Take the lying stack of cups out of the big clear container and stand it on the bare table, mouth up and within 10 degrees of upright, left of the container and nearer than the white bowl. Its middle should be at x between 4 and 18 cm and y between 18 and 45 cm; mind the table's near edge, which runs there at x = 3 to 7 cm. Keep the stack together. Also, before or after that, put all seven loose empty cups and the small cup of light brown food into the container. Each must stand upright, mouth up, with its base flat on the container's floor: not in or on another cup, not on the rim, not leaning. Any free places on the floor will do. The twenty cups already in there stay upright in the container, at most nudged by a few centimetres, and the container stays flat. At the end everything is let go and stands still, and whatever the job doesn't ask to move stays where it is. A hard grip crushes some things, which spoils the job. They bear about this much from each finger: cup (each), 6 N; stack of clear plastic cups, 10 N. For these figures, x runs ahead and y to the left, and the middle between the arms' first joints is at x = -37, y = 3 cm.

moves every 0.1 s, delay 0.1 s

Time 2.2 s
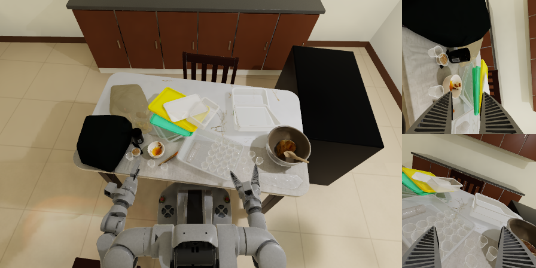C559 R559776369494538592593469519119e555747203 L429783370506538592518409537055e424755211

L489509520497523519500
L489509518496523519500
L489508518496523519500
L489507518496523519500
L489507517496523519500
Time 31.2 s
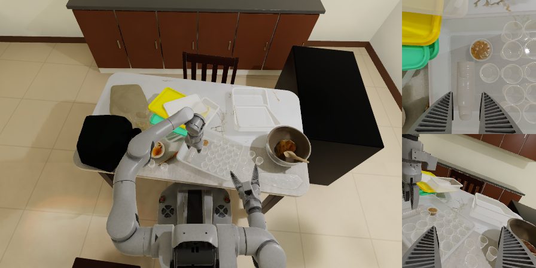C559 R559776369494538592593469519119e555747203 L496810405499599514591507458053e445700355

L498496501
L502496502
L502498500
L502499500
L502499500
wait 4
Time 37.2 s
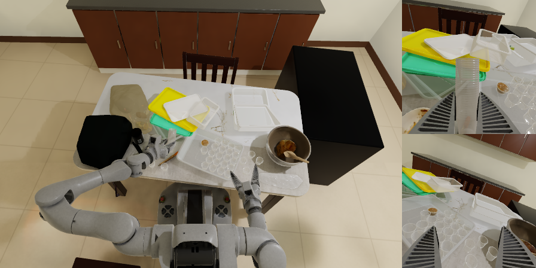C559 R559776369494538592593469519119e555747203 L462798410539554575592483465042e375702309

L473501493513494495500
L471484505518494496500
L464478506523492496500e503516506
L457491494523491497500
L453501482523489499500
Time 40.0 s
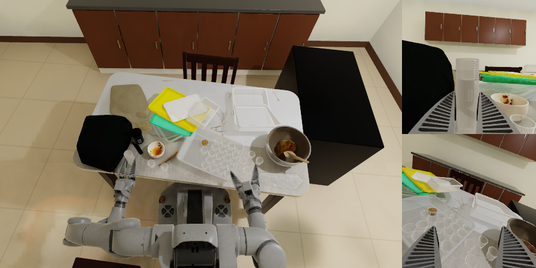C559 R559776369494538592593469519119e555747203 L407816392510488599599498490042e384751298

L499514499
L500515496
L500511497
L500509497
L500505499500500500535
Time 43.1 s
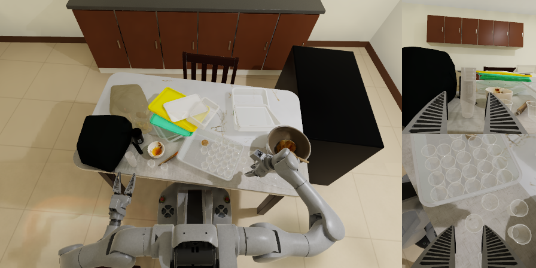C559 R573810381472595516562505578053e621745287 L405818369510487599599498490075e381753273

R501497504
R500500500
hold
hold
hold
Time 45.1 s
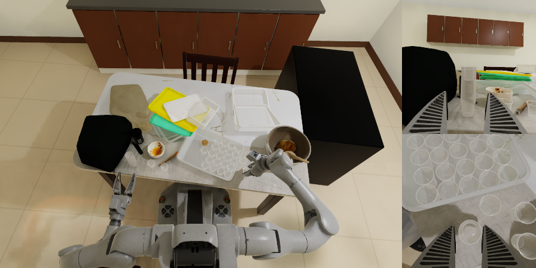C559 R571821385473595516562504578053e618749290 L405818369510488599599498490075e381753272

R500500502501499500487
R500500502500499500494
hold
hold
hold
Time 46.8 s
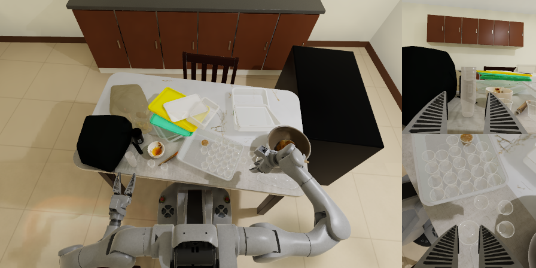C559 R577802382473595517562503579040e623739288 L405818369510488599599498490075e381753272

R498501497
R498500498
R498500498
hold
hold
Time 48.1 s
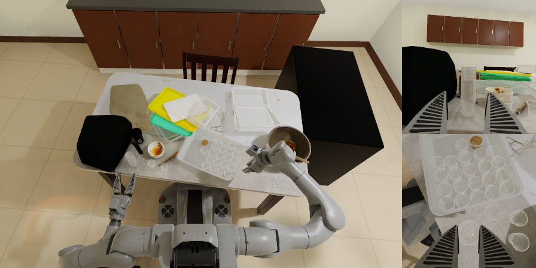C559 R564803382472595512560508580040e621738297 L405818369510488599599498490075e381753272

R477480530505499498500
R476480531505499498500
R464478538506498499500
R454479541506497500500
R444481542505496500500
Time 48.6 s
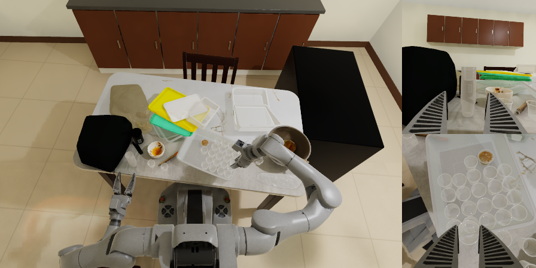C559 R547802389472595511557507582040e617729315 L405818369510488599599498490075e381753272

R438485540504495500500
R434487539504494501500
R434492534503494501500
R435500529501495500500e450494542
R434501529501495500500e447491538
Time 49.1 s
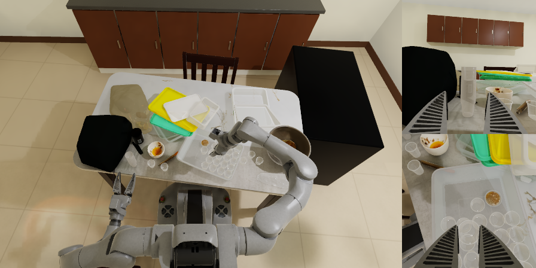C559 R520798404471595512551504586040e601727336 L405818369510488599599498490075e381753272

R444506527502496500500
R455515522502497500500
R474520512
R487519505e493496504
R497513502e500493502
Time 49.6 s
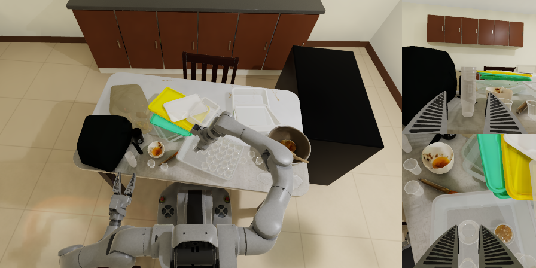C559 R496806412470595511546505589040e581726348 L405818369510488599599498490075e381753272

R499497509
R500496507
R500499504
R500499503
R501499503
R501499503
R501500502
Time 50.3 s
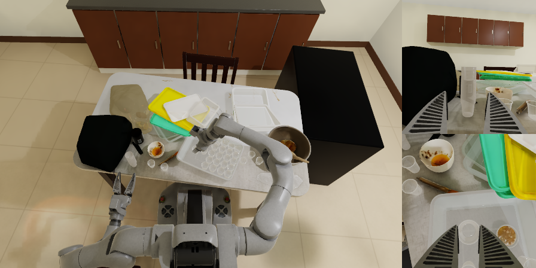C559 R495807413470595511546504589040e582725348 L405818369509488599599498490075e381753272

hold
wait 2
R501505501
R501509502
R501515500
R500520498e501499500
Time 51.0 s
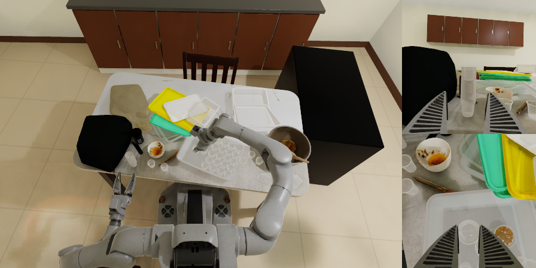C559 R496809415471595513546503589040e582725348 L405818369509488599599498490075e381753272

R499520497e501498500
R497511502
R497509501
R499511498
R499509497
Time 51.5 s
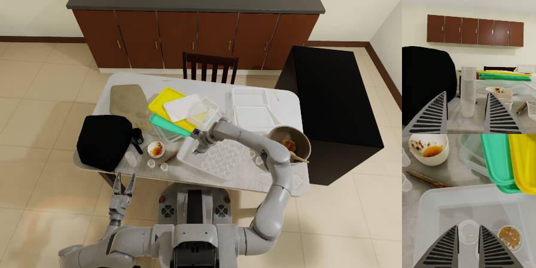C559 R496817415470595512546503589040e582726348 L405818369509488599599498490075e381753272

R500507497
R500505498e500495501
R500505498e500494501
R497497502500499501508
R498498500500499501508
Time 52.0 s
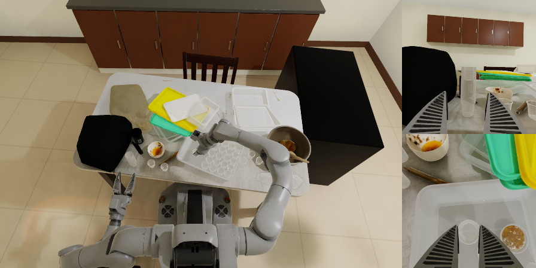C559 R496820414471595512546503589041e582726348 L405818369509488599599498490075e381753272

R499499500500500500505
hold
R499500498
hold
hold
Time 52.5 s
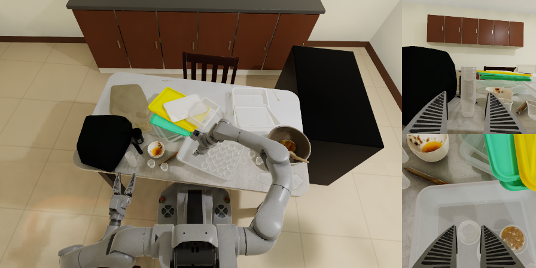C559 R496819415471595512546503589047e583725348 L405818369509488599599498490075e381753272

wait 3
R502491499
R504481498
R518468497
R532461495
R552468493501499500507
R565478490501499500507
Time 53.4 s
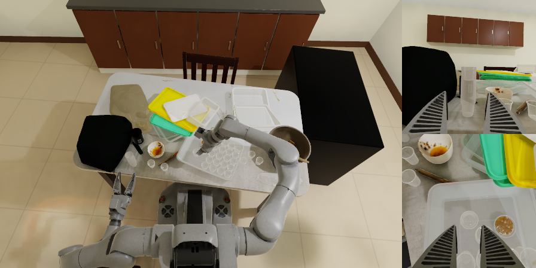C559 R504808411470595510545504589048e590719345 L405818369509488599599498490075e381753272

R574490490501499499500
R573495490
R573497489501499501500
R572497488501498501500
R571497489
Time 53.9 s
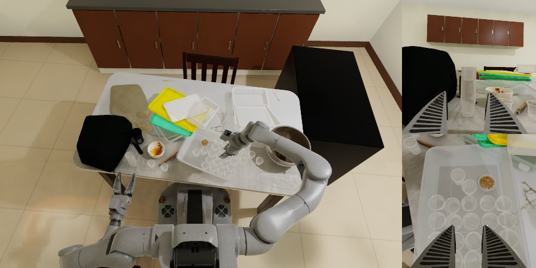C559 R535804405470595509542504591053e611714329 L405818369509488599599498490075e381753272

R570497489501499500500
R561502490e518510461
R552507492e512512468
R534519490
R518521494
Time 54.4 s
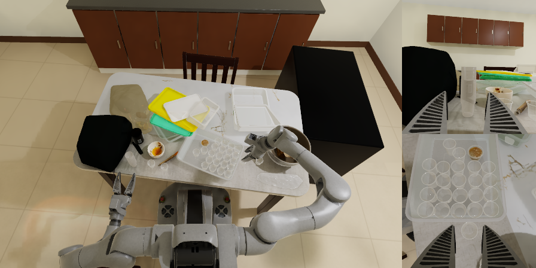C559 R568805400470595510540503592053e623716309 L405818369509488599599498490075e381753272

R507514497
R505507499
R503504499
R502504499
R502504499
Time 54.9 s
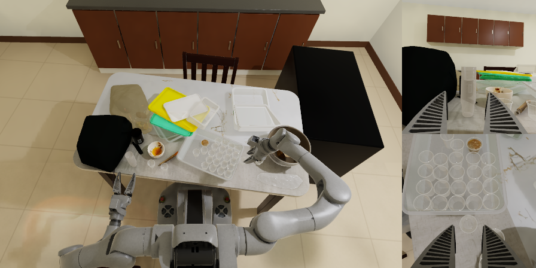C559 R571808399469595510540504591053e623717307 L405818369509488599599498490075e381753272

R502503499
R502502499
hold
hold
hold
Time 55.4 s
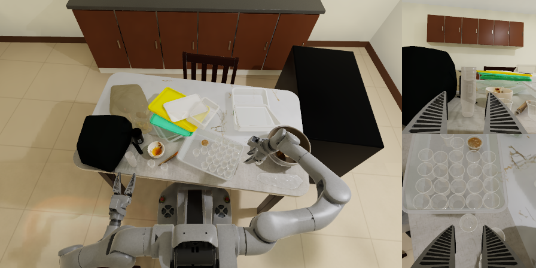C559 R571809399470595509540504592053e623718307 L405818369509488599599498490075e381753272

hold
R498505501
R496511502
R493516502
R490519501
R490518501
R491517501
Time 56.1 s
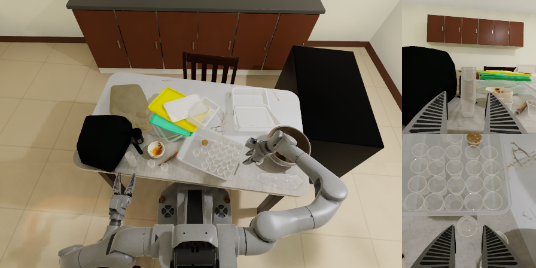C559 R570816400471595510540503592053e622719309 L405818369509488599599498490075e381753272

R493513501
R495510500
R496506500
R496504499
R497501499
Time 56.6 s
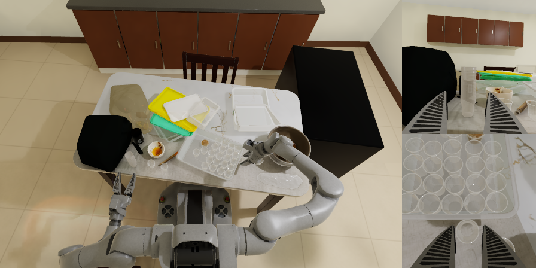C559 R568821401471595510540503592053e621721311 L405818369509488599599498490075e381753272

R497500499
R497500500500499501487
R497500500500499501487
R499500499499500501494
hold
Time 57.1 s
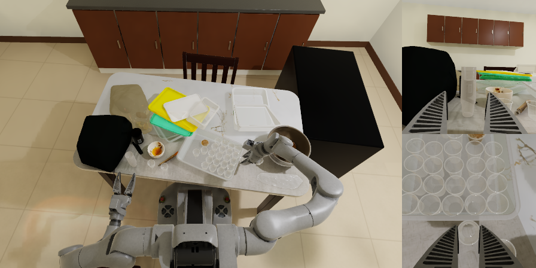C559 R567821401470595510539503592040e621721311 L405818369509488599599498490075e381753272

hold
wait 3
R504493495
R508485491
R513467492
R514454493
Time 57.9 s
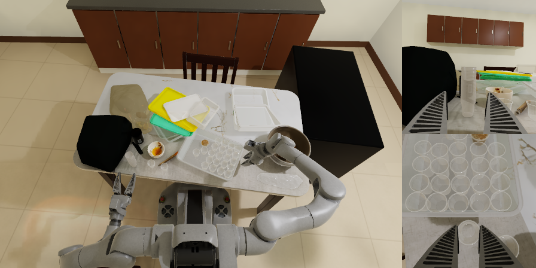C559 R568819398469595508539505592040e622720309 L405818369509488599599498490075e381753272

R512454498
R509461502
R506477504
R504490505
R503496504
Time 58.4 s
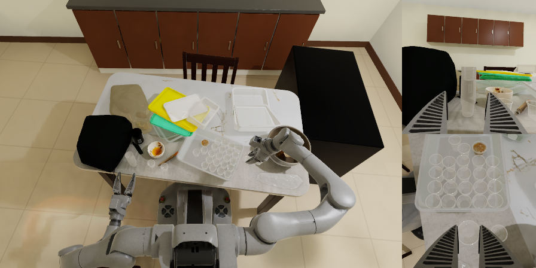C559 R571803394469595508539505592040e624716303 L405818369509488599599498490075e381753272

R503496504
R503496504
R503497504
R502498502
R502498502
R501499502
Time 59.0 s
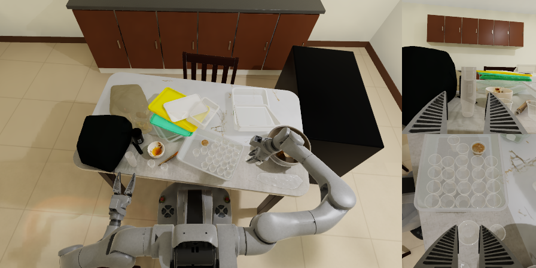C559 R572802395469595509539504592040e624716303 L405818369509488599599498490075e381753272

hold
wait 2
R492497503
R485494505
R467492509500501500500
R455491512500502500500
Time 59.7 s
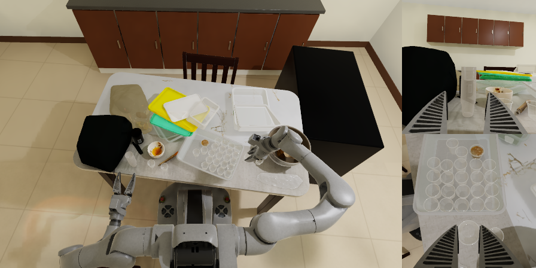C559 R568800397470595510541504591040e623715307 L405818369509488599599498490075e381753272

R443494515500502500500
R437497517500503500500
R434503515499504499500
R435506514498504499500
R435507513498504500500e458515547
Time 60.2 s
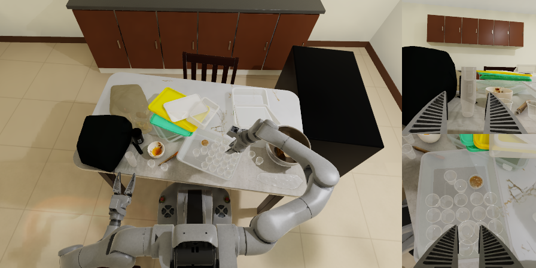C559 R540796408470595514547502588040e613714326 L405818369509488599599498490075e381753272

R434507514498504500500e453517543
R434512510497504499500
R433508512498504500500
R433509513498504500500
R434512513498504500500
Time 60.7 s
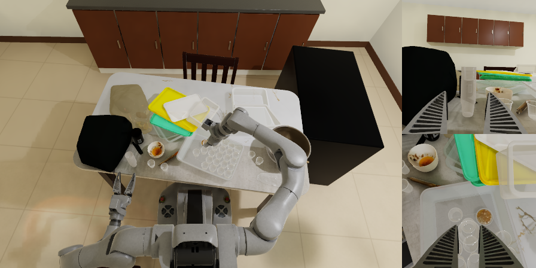C559 R508797418472595516556503583040e589719346 L405818369509488599599498490075e381753272

R444518509e451501517
R454524506499501500500e462500510
R473519507
R485517502
R496514499
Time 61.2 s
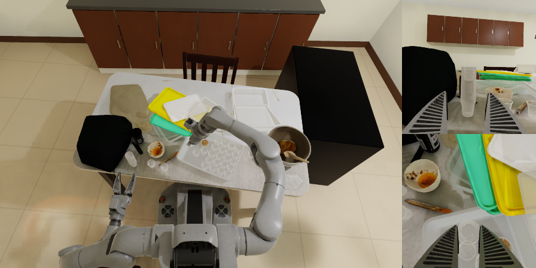C559 R488804423473595516559503581040e570721353 L405818369509488599599498490075e381753272

R498509498
R499505498
R500504497
R500504497
R500504498
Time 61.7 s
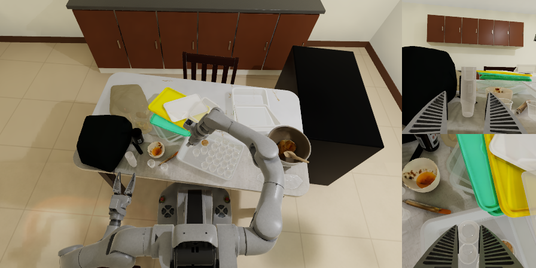C559 R487807424472595516559503581040e569722353 L405818369509488599599498490075e381753272

R500503498
hold
hold
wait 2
R500505500
R500510500
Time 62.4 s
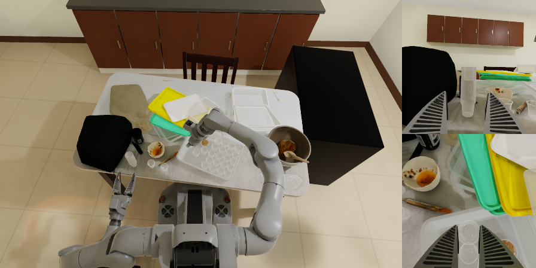C559 R487808423473595516559503581040e569723352 L405818369509488599599498490075e381753272

R501515501
R500518501
R500518501e500501500
R500517500e501499500
R497507503
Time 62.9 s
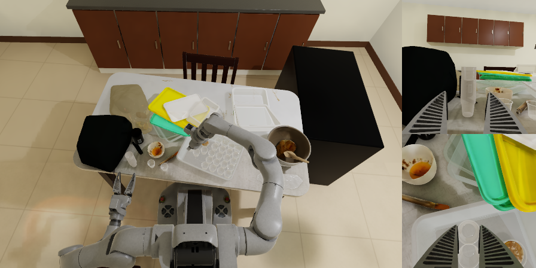C559 R488816422473595515559504581040e569725352 L405818369509488599599498490075e381753272

R497504503
R498504501
R500505501
R500503501
R500502501
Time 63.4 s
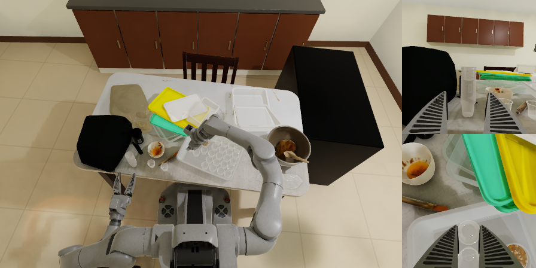C559 R487819423472595516559504581040e569726352 L405818369509488599599498490075e381753272

R500501501500500500507
R501500501500500500507e501495501
R501500501500500500505e501495501
R498495503
R498498501
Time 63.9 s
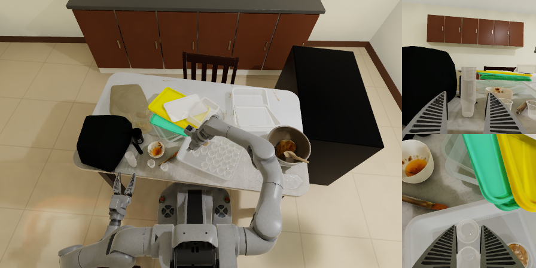C559 R487820423473595515559504581046e569725352 L405818369509488599599498490075e381753272

hold
hold
hold
hold
hold
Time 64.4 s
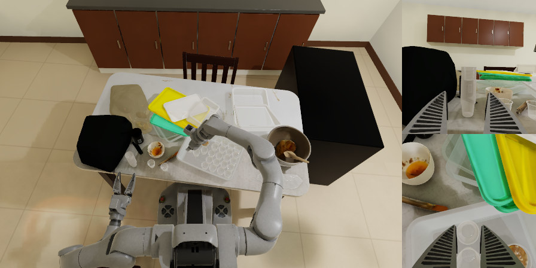C559 R487820423472595516559504581047e569725352 L405818369509488599599498490075e381753272

hold
hold
R502490499
R505479498
R522466497501502499500
R537458495501505500500
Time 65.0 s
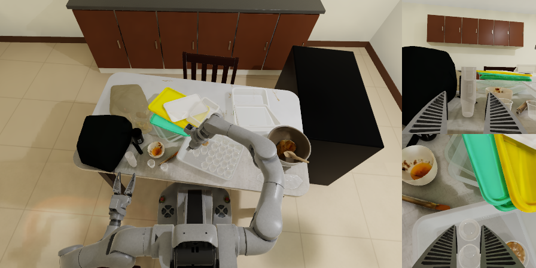C559 R487816422472595515559505581047e570723352 L405818369509488599599498490075e381753272

R558469493501508500507
R572482492501510499507
R579493490500512499500
R579496490500514500500
R579498490500515500500
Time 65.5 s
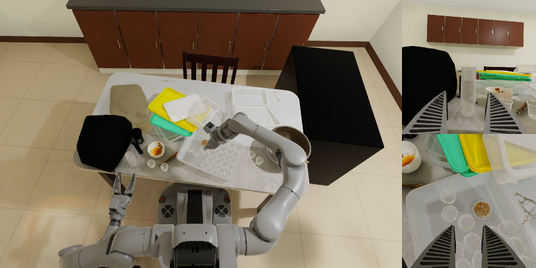C559 R518804417475595519571504571053e595718342 L405818369509488599599498490075e381753272

R578499490501515500500
R578499489501515500500
R578500488500515500500
R578501487500514499500
R578502487500513499500
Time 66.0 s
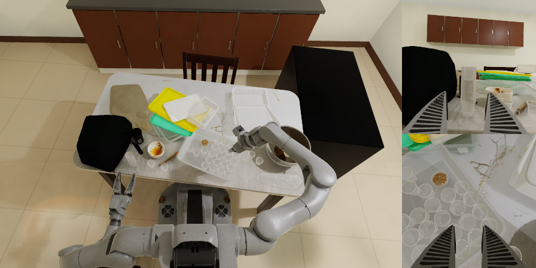C559 R556804413480595525586504551053e615718322 L405818369509488599599498490075e381753272

R570506489500510499500
R562510491500508500500
R541516494499506500500
R524520499499504499500
R510513500
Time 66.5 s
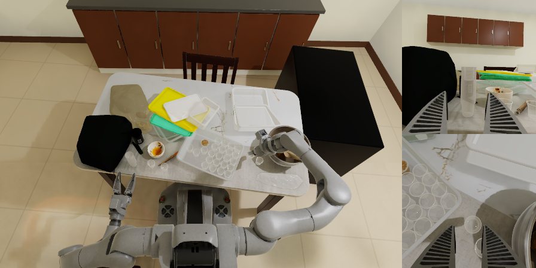C559 R584807410484595528592504538053e623718308 L405818369509488599599498490075e381753272

R504506499
R502503499
R502503499
R503502499
R503502499
R502502499
